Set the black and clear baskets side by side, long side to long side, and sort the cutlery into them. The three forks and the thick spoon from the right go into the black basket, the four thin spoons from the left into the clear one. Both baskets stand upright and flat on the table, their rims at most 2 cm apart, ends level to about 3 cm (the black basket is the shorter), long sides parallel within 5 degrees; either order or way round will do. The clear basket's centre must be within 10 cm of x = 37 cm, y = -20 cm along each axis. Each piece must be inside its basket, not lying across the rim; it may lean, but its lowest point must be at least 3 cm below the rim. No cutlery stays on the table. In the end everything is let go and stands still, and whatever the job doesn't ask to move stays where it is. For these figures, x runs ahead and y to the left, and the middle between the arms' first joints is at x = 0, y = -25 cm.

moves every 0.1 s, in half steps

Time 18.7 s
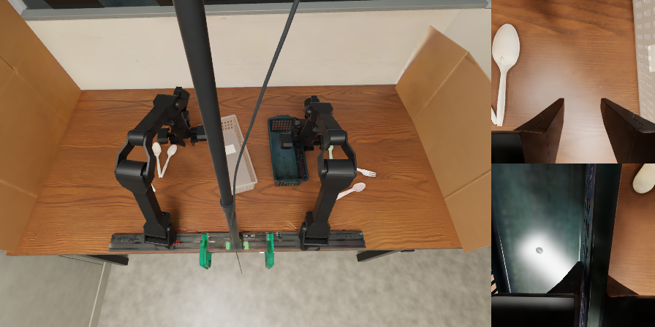C561 R550711379488599500599512504001 L439702383505600505600495503032

L403506507499526508500
L407506502498524508500
L415506496498522506500
L424506495499520504500
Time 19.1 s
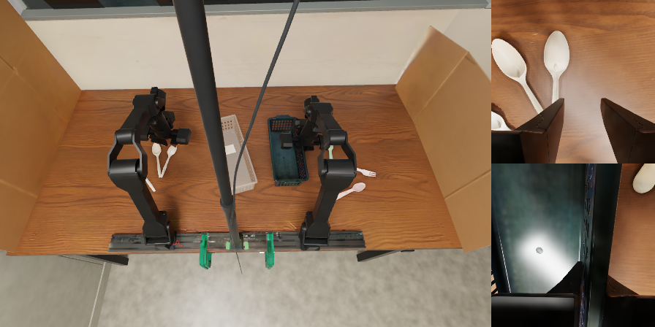C561 R550711379488599500599512504001 L421703383502600503599498487032

L437506493499518504500
L454504494499514504500
L474502496497508501500
L488502498
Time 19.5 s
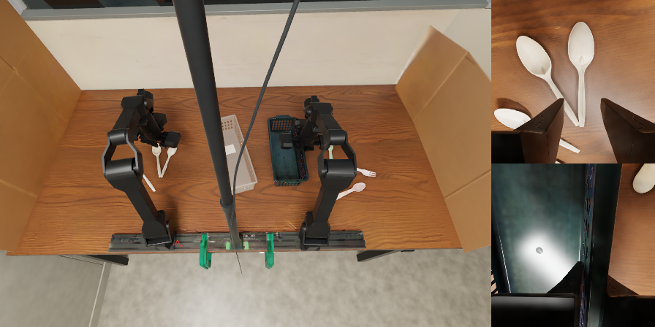C561 R550711379488599500599512504001 L413704382501600502598500478032

hold
hold
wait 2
R488500511500496500499
R460498533500486500499
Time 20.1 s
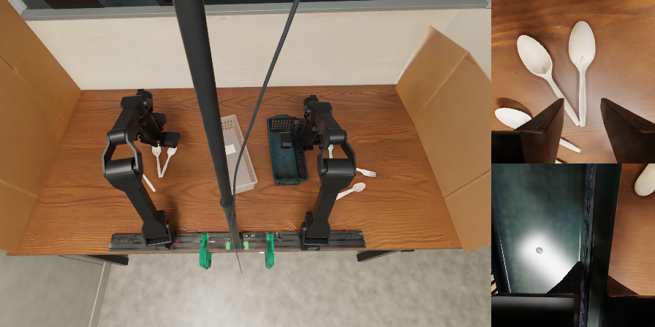C561 R549711381488599499599512506001 L413704382501600502598500478032

R425496558500476500499
R402496565500470500499
R400500556500470500499
R430502534500480500499
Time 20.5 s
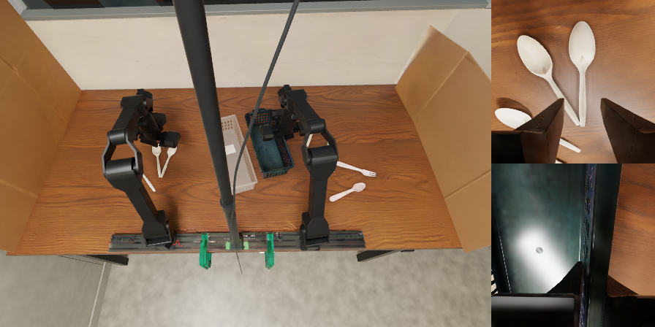C561 R532711391488599497597512523001 L413704382501600502598500478032

R470502514500492500499
R495500503
hold
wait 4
R500504500 L501512498
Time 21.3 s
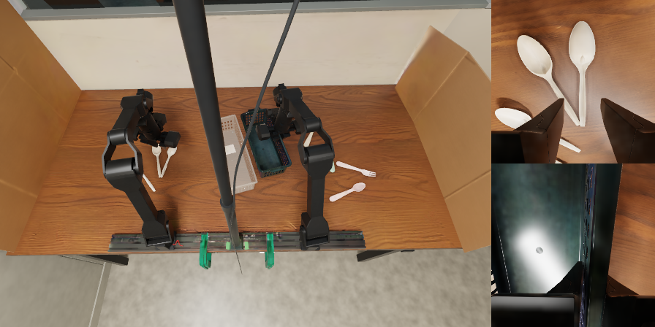C561 R529711393488599496596513526001 L413705382501600502598500478032

R496508499 L501522498502498501500
R496508499 L501530496502496501500
R496508499 L501530496
R496508499 L501528498
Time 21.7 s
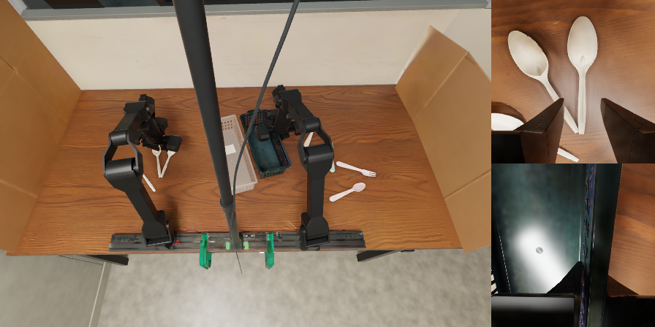C561 R528713392488599496596513527001 L413710381501600502598500480032

R498510499 L501528498500498500500
R498508499 L501526498
R496508499 L501524498
R498504499 L500516500500498500500
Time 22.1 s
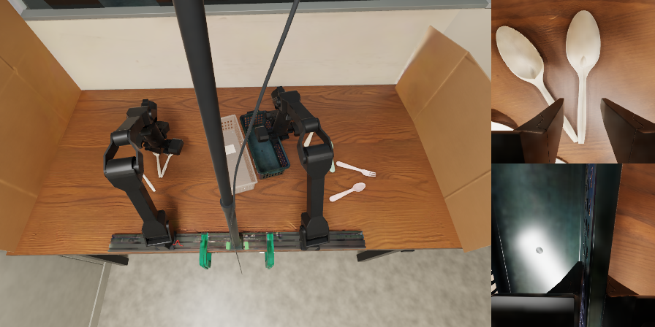C561 R528714392488599496596513527001 L414715381501600502598500481032

R498504499 L501514498
R498504499 L499514497
R498506499 L501516498
R500506500 L500516500
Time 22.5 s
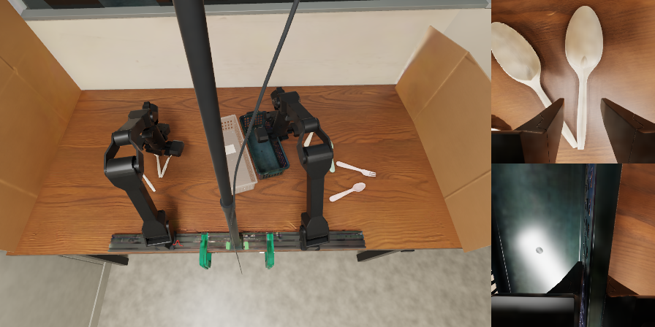C561 R528715392488599496596513527001 L414718381501600502598500482032

R500504500 L500514500
R498504499 L500514500
R498504499 L501512498
L501510498
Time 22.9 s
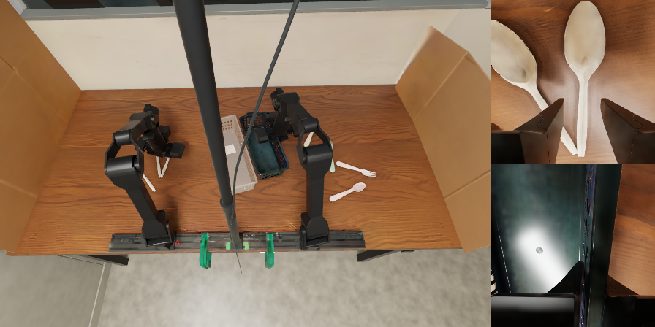C561 R527716392488599496596513527001 L414721380501600502598500482032

R500504500 L500510500
L500510500
R500502500 L500510500
R500502500 L500508500
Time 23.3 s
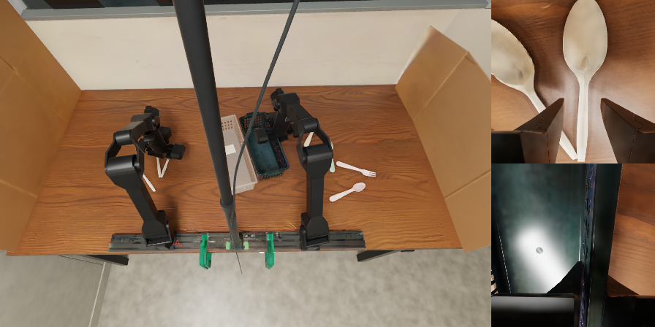C561 R527716392488599496596513527001 L414723380501600502598500482032

R498504499 L500508500
R498504499 L500508500
R500504500 L500510500
L500510500500498500500
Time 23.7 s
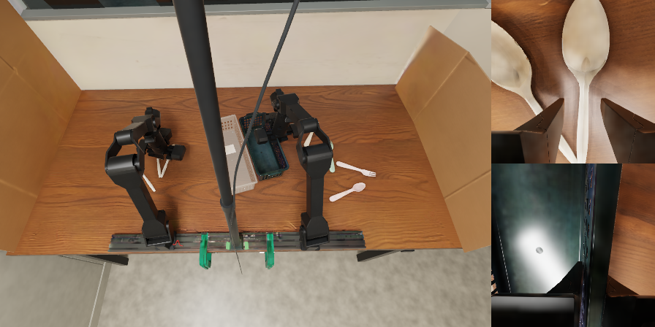C561 R527717392488599496596513527001 L414724380501600502598500482032

R498502499 L501510498
R497502501 L501506498
R499502502 L500502500
hold
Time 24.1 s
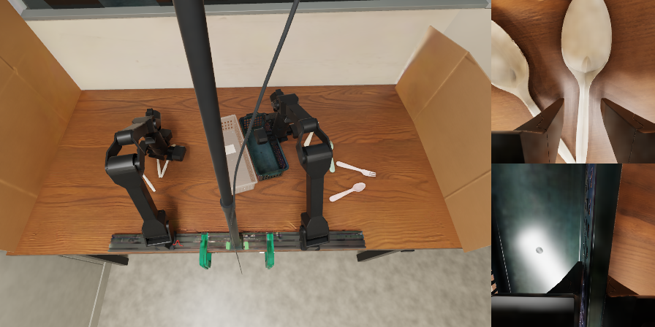C561 R527717392488599496596513527001 L414725380501600502598500483032

hold
hold
R500500500500500500531 L499500502500500500468
R501500498500500500531 L499500502500500500468
R500500500500500500525 L500500500500500500483
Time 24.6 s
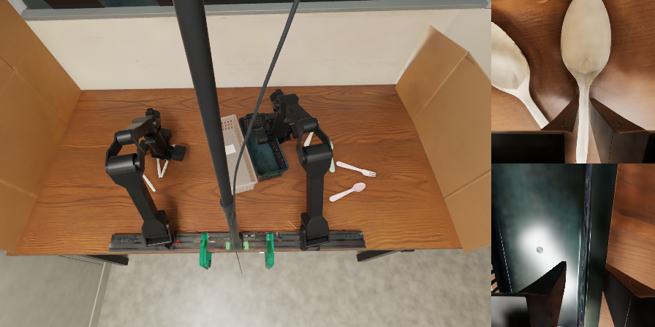C561 R527717392488599496596513527032 L414725380501600502598500483007

L500500500500500500493
L500500500500500500493
L500500500500500500493
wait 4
R502492501
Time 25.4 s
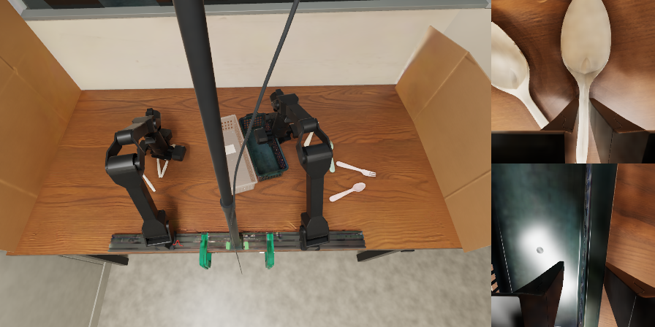C561 R527717392488599496596512527033 L414725380501600502598500483007

R502484501
R504476501 L500488500
R506472502 L501476498
R506474502 L500470500
